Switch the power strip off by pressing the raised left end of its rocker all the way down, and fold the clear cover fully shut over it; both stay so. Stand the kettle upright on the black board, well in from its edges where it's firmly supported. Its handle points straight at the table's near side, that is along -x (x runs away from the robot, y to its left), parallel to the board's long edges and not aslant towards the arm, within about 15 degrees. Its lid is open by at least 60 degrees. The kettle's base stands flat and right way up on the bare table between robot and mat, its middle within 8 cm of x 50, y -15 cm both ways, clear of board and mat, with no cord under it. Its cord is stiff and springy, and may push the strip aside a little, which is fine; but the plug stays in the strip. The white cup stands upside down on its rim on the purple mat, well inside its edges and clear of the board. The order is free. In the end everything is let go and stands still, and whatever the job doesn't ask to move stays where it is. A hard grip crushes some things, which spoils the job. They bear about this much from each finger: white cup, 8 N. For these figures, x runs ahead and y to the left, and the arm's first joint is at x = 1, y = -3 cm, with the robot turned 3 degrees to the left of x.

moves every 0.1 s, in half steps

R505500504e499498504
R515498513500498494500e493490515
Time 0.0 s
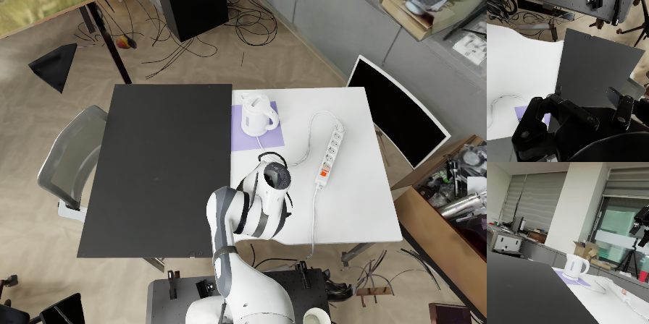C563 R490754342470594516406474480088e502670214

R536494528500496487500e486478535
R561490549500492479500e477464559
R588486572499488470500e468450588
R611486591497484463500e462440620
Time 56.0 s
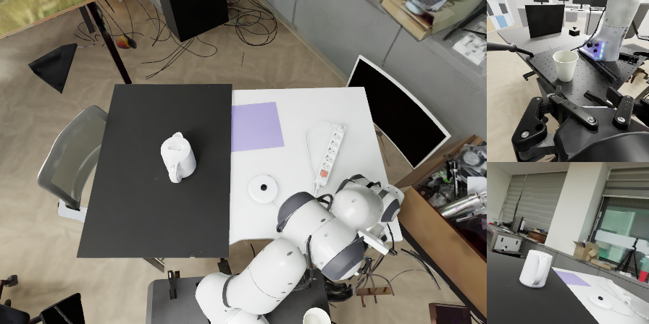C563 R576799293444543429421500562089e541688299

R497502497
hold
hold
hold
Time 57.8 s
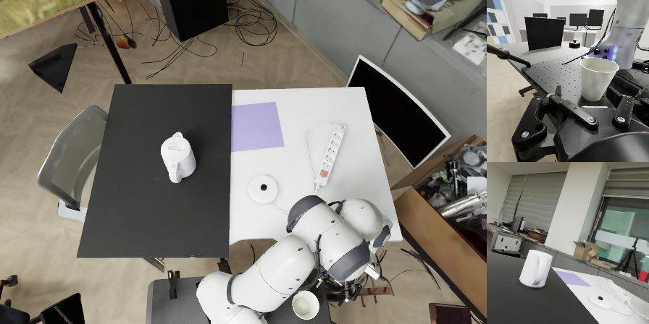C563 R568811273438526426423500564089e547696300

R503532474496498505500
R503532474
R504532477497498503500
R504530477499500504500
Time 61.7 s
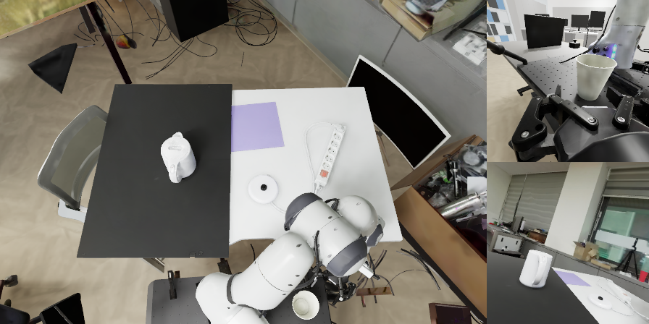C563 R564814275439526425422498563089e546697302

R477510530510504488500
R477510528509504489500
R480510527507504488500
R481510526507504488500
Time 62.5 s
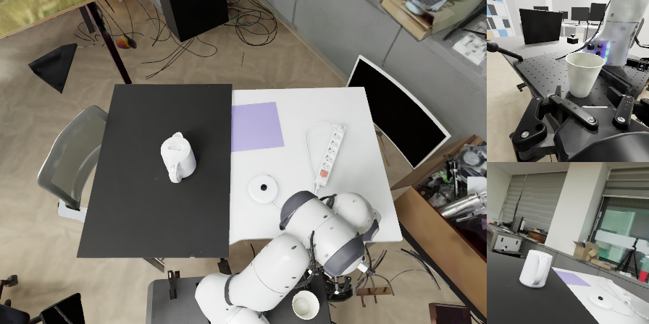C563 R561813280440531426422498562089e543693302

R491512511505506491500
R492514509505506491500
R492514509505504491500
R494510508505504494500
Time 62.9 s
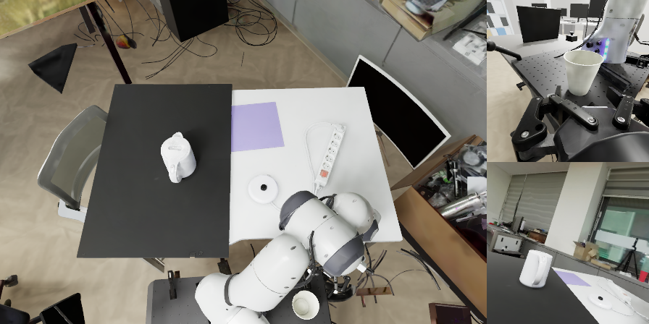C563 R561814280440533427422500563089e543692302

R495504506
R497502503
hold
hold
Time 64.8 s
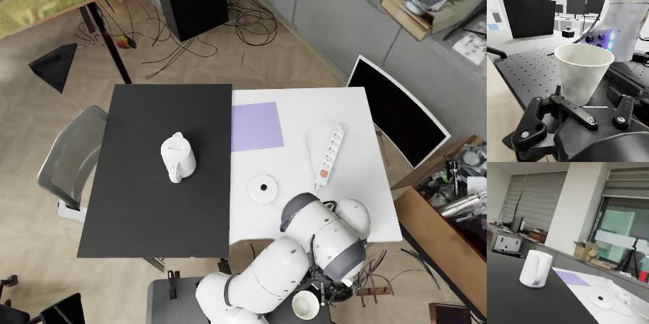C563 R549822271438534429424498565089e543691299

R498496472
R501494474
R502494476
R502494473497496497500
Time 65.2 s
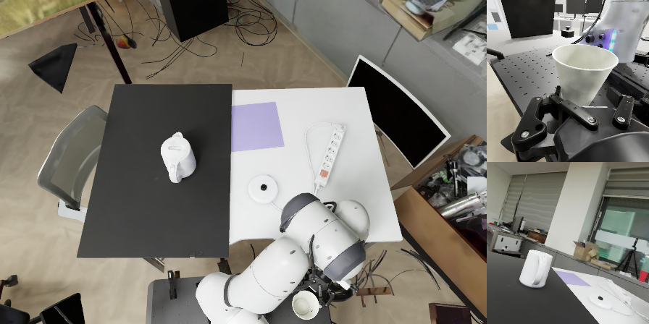C563 R547822269438534430425498566089e543690299

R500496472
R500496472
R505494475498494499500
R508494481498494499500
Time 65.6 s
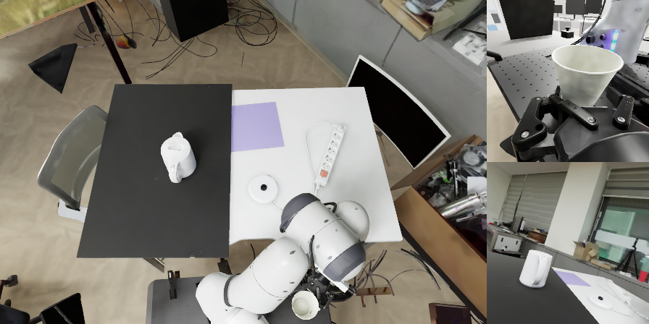C563 R546822267438534429425499566089e543690299

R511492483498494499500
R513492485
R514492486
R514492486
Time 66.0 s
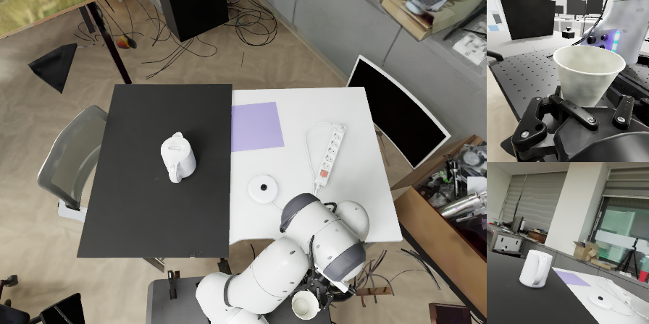C563 R546822267438534429424499565089e543690299

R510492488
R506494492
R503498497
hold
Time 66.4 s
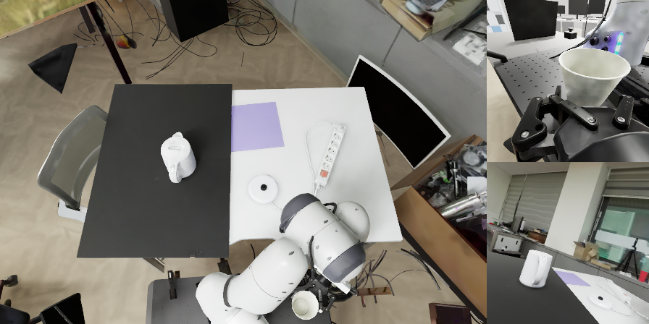C563 R547821265440534428423500564089e542689298

hold
hold
hold
R500500500500500500486
R500500500500500500486
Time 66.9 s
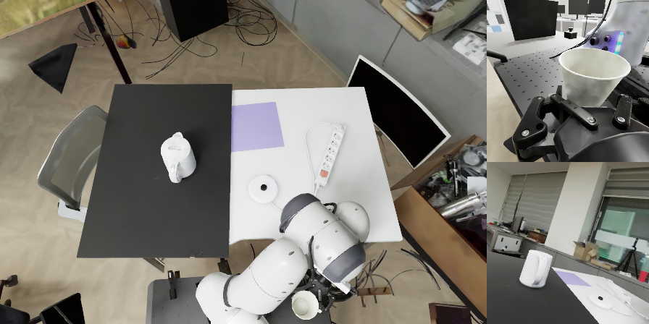C563 R547821265440534428423500564081e542689298

R500500500500500500489
hold
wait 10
R499484502489500509500
R499468502479500519500
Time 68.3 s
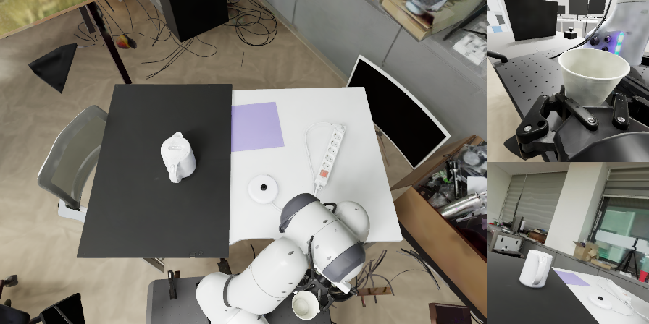C563 R547820265439533427423500564074e542689299

R499452502470500527500
R506448505464500530500
R509446518466498528500
R510444532470496527500
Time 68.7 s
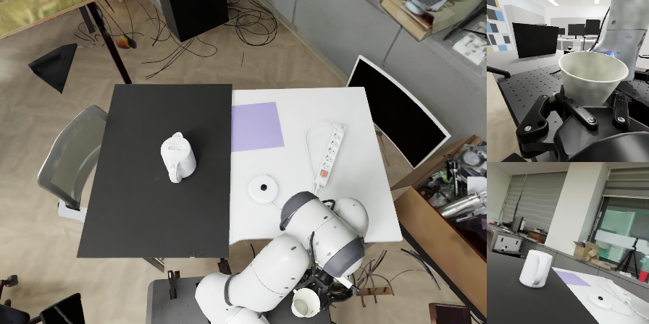C563 R546812265437515424423500564074e543693302

R509436552478494520500
R506430570483492514500
R502424585489490509500
R498420592494492508500
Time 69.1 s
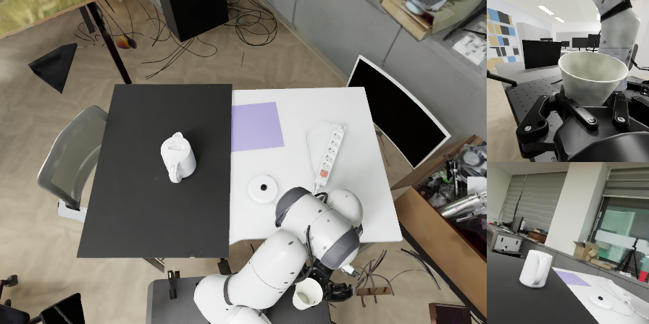C563 R547803273441506419419500559074e540694306

R496436573496496505505
R496456549497502503505
R495474527497506503500
R494486513496508505500
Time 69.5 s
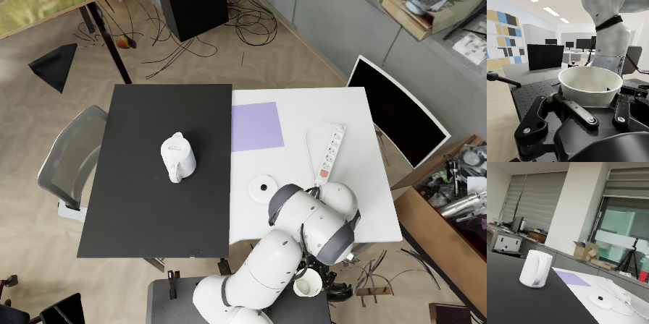C563 R547798279444506417417500556080e537691307

R493490512496508505500
R493490512496508505500
R495494512497506503500
R499498510
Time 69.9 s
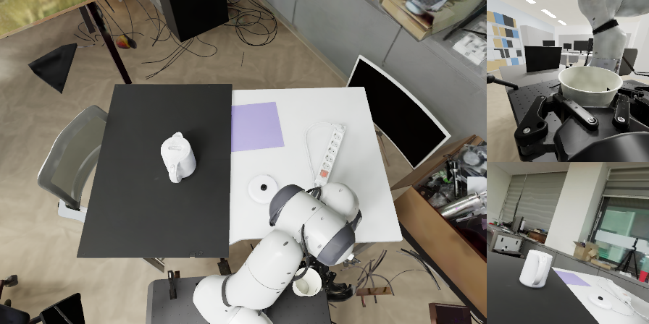C563 R546797279442504419419499558080e537691306

R501500508
R500502506
R500504503
R500504500
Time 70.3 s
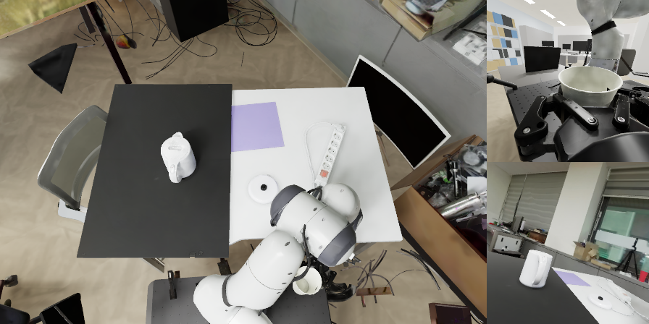C563 R546797280441504419419499559080e538692306

hold
hold
hold
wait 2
R509494526513496490500
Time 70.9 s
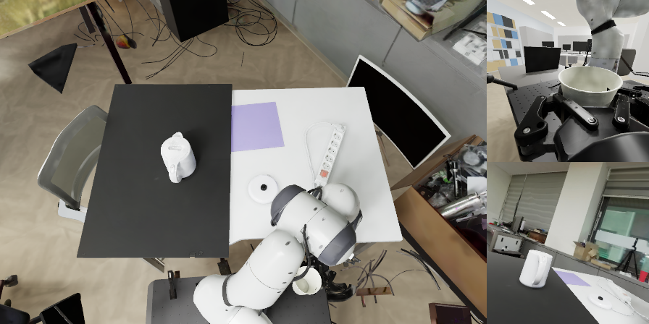C563 R546797280442504419419500559080e538692306

R520488554527490483500
R525484579539486475500
R529480593549482470500
R524478596553482469500
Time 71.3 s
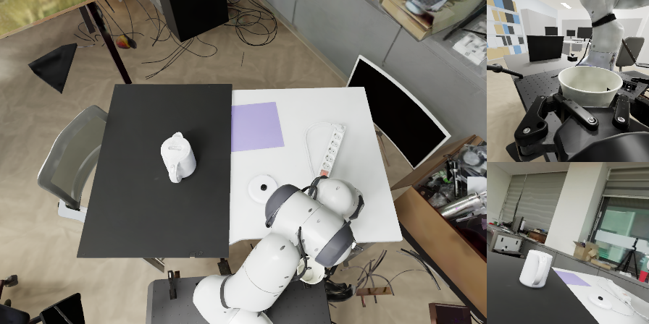C563 R551795291447521418416499554080e534686304

R519480595553482469500
R514484593553480471500
R507490587554480473500
R500494587555478475500
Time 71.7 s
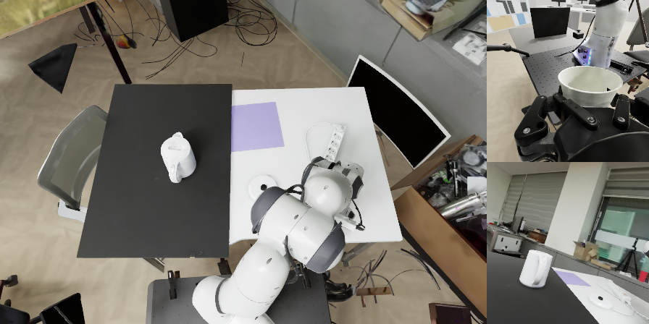C563 R555792307459547422411499546080e526677299

R495496587553478477500
R491498558540482484500
R489498559540482487500
R490502565543480486500
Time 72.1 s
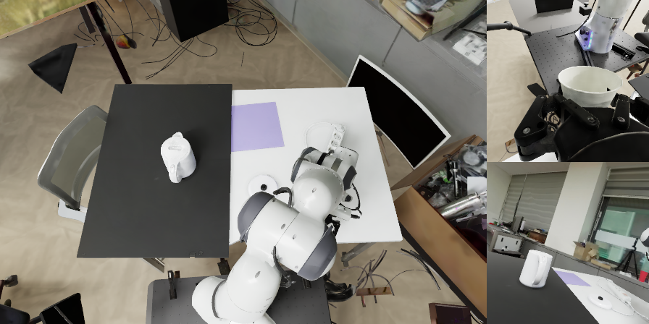C563 R555791319470565430408500539080e519671294

R492506550536482491500
R488500558539478491500
R487500568543476489500
R488500555536478491500
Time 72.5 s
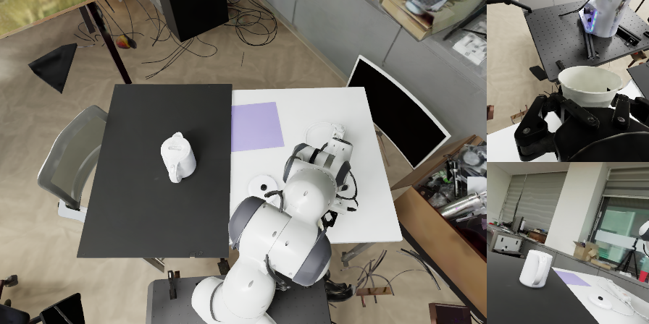C563 R555791330479577440405499532080e515667291

R484498562538476493500
R482498571542474494500
R484502560535476496500
R480500564536474494500
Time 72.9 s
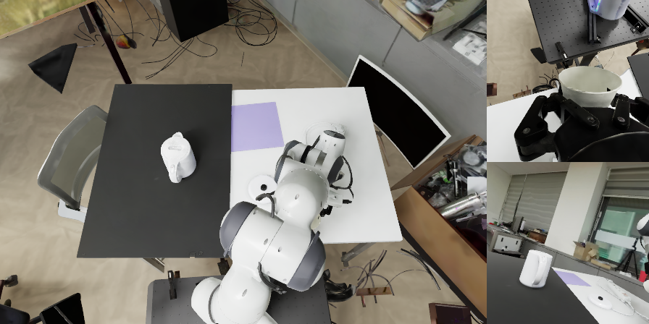C563 R554790340486587452403498524080e511665288

R479500571539472494500
R481502563535474496500
R477500567535472498500
R475500573538468498500
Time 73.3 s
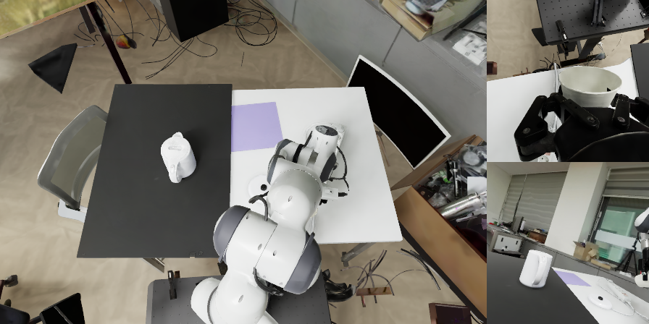C563 R552790351492593465401498515080e508664286

R478500563533470499500
R475500567534468500500
R471500575537466500500
R475502567533468499500
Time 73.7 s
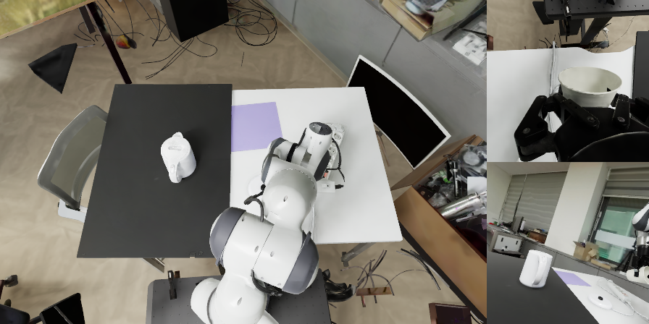C563 R549791363496598479400496503080e507663285

R471502572533466499500
R467502577534464500500
R470502569531468500500
R468504572531466503500
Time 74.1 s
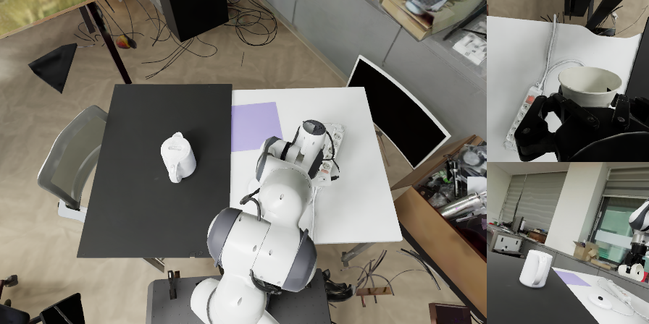C563 R545790375497600493401496490080e506663286

R468506578533464504500
R471508572529468503500
R470512576530466505500
R466514584530464505500
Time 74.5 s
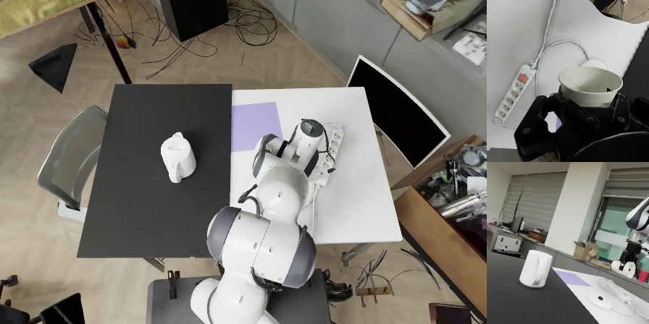C563 R541790385493600506403495477080e506664287

R470514579529466503500
R470514585530466505500
R469514589530464507500
R473514585528466508500
